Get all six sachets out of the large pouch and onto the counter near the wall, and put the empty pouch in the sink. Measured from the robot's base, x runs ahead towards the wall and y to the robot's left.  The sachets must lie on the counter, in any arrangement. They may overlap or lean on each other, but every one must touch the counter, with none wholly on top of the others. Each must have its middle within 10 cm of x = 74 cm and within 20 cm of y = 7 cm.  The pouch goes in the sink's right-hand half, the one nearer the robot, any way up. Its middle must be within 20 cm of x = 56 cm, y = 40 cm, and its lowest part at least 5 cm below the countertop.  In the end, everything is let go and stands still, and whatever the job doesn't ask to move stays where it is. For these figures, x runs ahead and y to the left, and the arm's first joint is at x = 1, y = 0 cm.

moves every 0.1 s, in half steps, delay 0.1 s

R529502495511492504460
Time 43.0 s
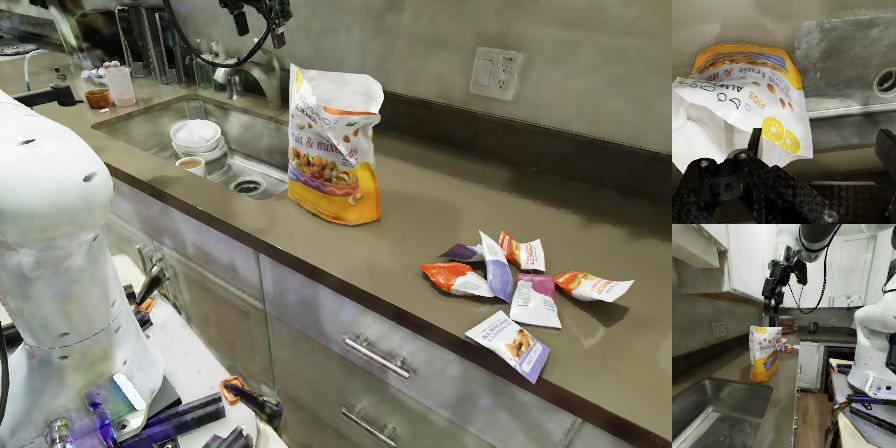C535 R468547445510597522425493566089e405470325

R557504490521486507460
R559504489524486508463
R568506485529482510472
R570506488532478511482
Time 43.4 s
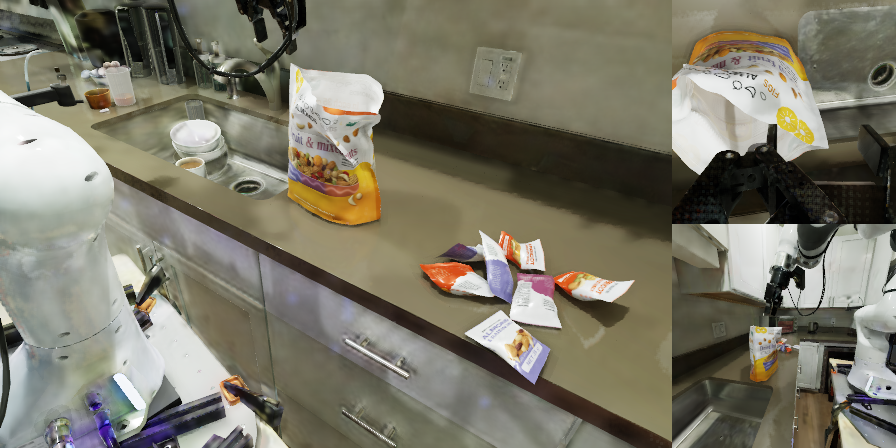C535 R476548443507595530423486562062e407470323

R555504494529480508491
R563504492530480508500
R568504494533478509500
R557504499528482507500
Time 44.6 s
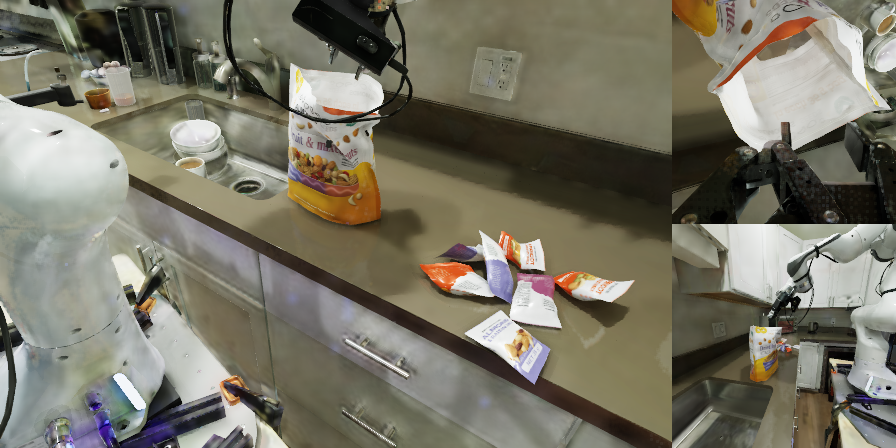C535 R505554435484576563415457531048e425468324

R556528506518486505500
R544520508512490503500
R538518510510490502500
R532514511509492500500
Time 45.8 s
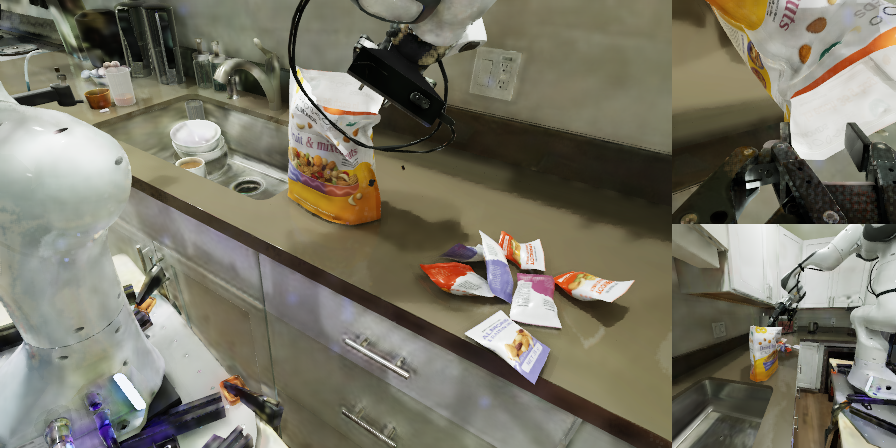C535 R517564433476568570415451518048e436468339

R515496508
R511492510
R509490509
R507490510
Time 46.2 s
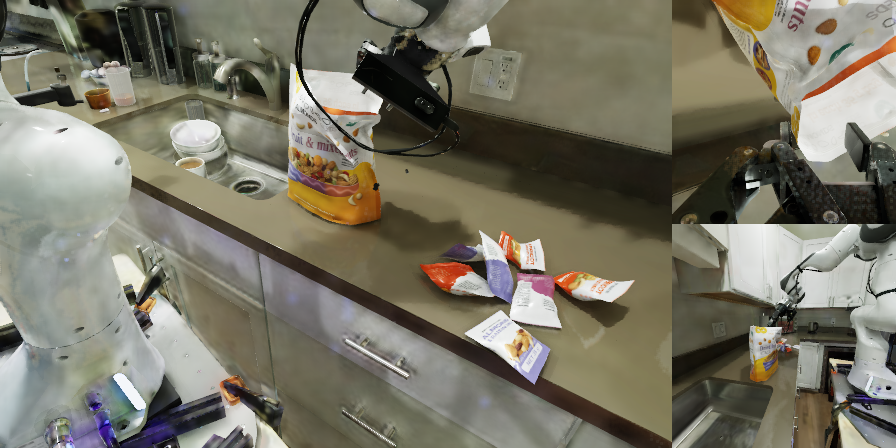C535 R518565433475568570415451518048e437468341

R506490508
R505492506
R504496505
R502498504
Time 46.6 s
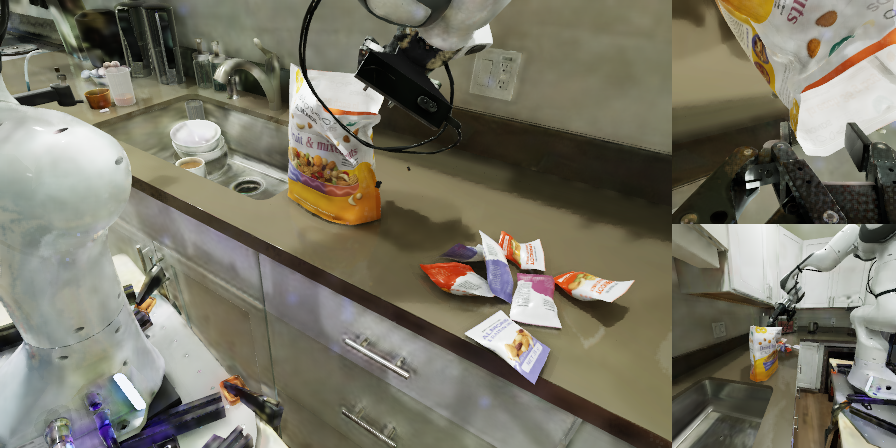C535 R519564434475566571415451516048e437468342

hold
hold
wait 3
R498520510
R494542520
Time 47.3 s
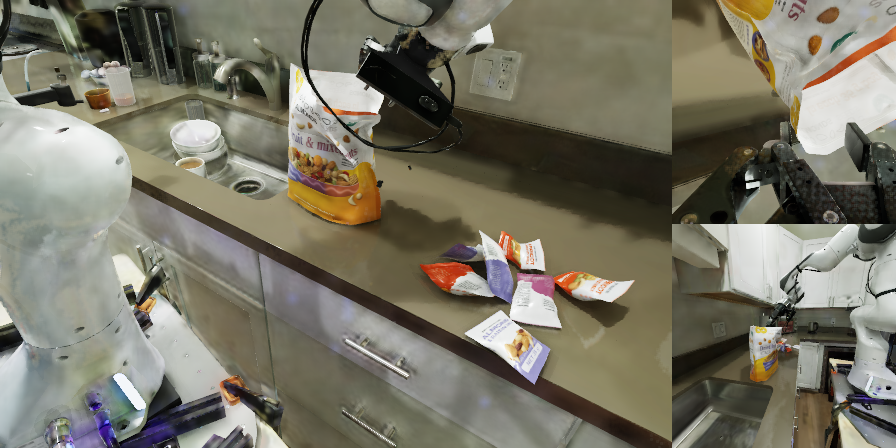C535 R519564435475566571414451516048e438469343

R492562530
R491574531
R493564523
R496556520
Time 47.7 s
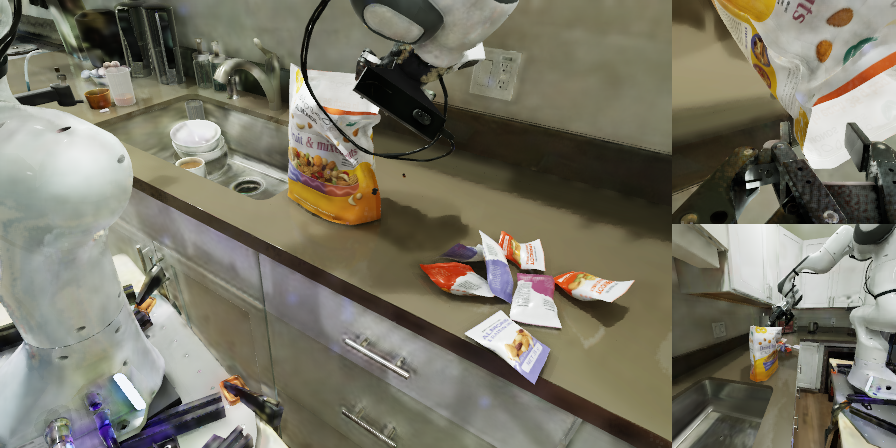C535 R517571439474565572415449514048e440469348

R498544519
R501536520
R502530517
R502526514
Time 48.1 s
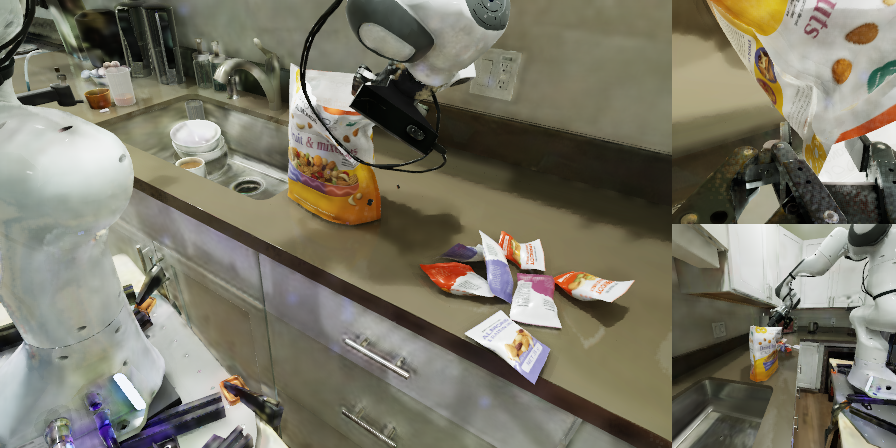C535 R516577441473565571415449514048e441471353

R503524512
R503524512
R503524512
R502524514
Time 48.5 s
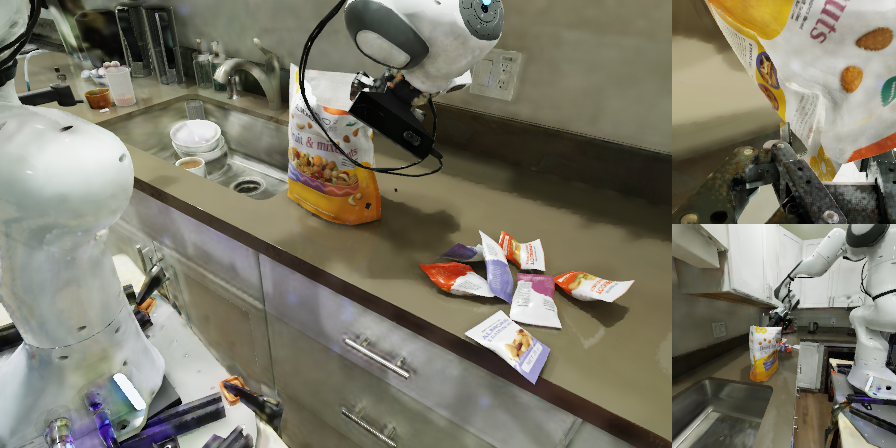C535 R516579443473565571415449514048e442471355

R503522512
R504518509496502497460
R505512506496502497460
R506508504498502496460
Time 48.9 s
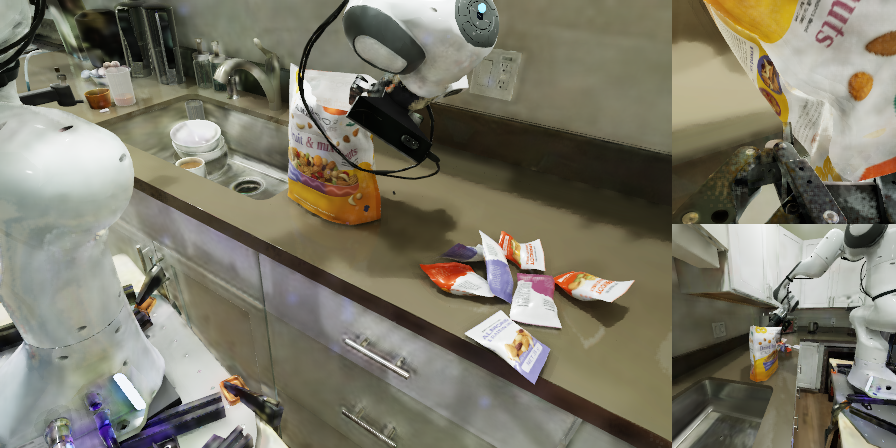C535 R515581444473565571415449514041e443472357

R504506503498502496464
R504506503498502496473
R503506501498502496482
R502506499499502498491
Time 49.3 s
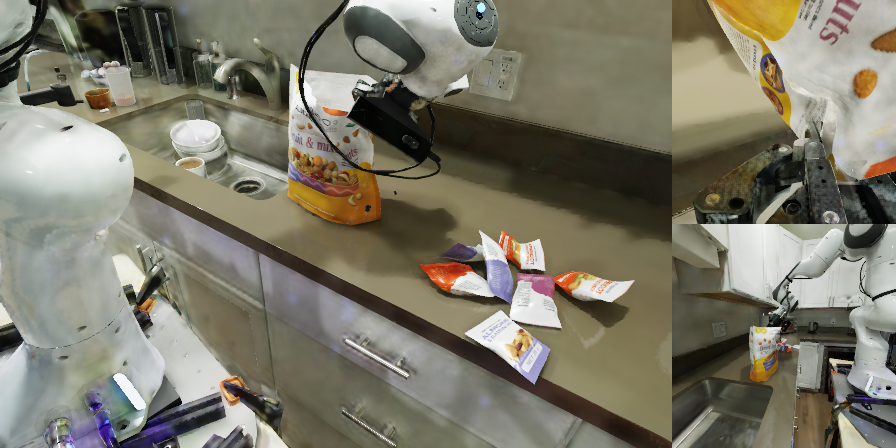C535 R516582445473565571415450514008e443472357

R503506496497502499493
R502506495497502499494
R502506495497502499494
R502506495
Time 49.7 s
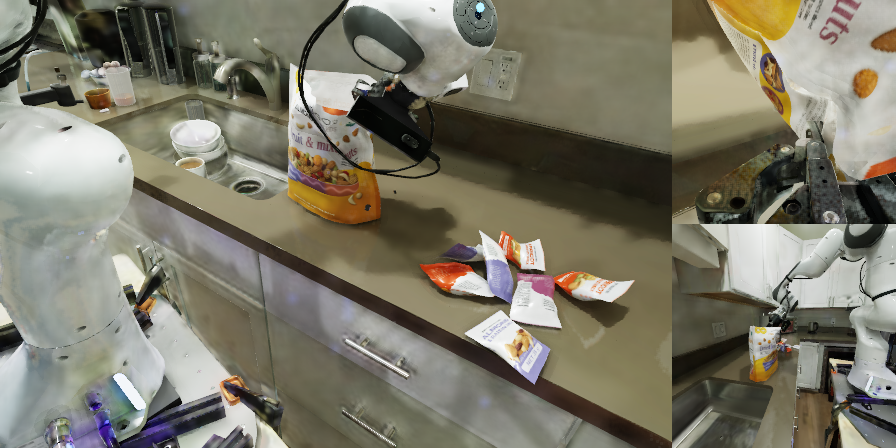C535 R516581445473565571415450514006e443472357

R502506495
R502506495
R502506495
R502506495
R502506495
R502506495
R502506495
R502506495
R502506495
R502506495
R502506495
R497474493486494489494
R489442492477486480494
R482420491468478471494
R475406490465474468494
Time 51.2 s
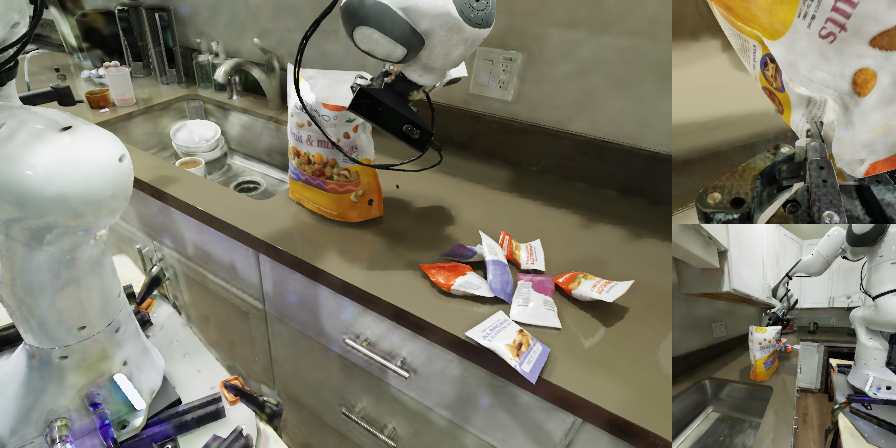C535 R515579446474570567412454513006e441471355

R471416490465474468494
R466428490466474472495
R465442492467476474495
R467452491467476474495
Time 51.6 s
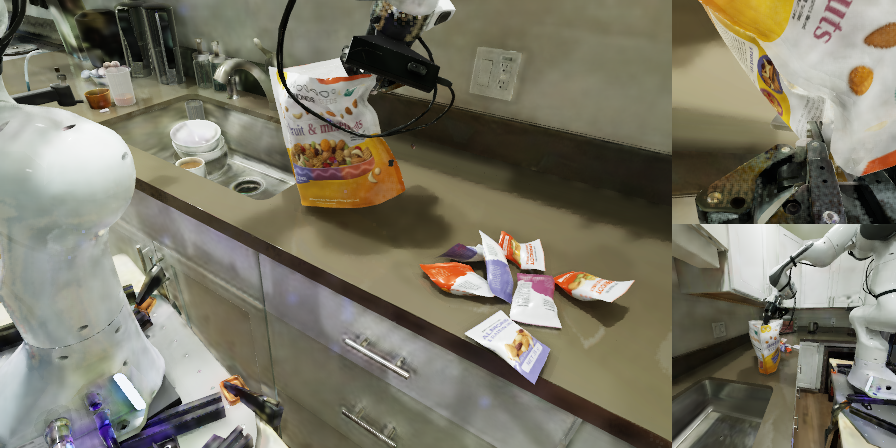C535 R512569446479584549404473505005e436469348

R469458491466476472495
R471460490466476472495
R473466491466476472495
R475472490465476473495
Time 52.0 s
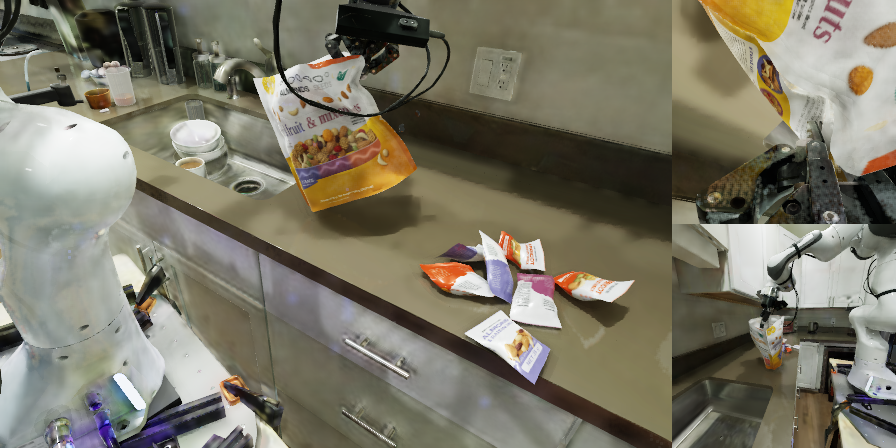C535 R507565447487594533401488494005e434468345

R477482489462476472495
R479490488462476472495
R484496490462476472495
R489502492461476470495
